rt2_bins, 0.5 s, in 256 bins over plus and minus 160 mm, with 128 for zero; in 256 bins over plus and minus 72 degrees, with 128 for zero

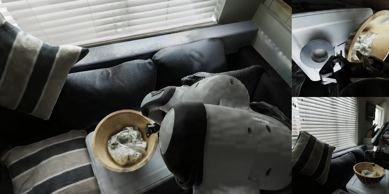R 446 -130 292, -1 40 -92, 9 91 39, 59. Camera 137 4 1179, 51 -16 -85, -31 -95 0

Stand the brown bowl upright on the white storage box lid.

0 128 97 216 128 128 128 17
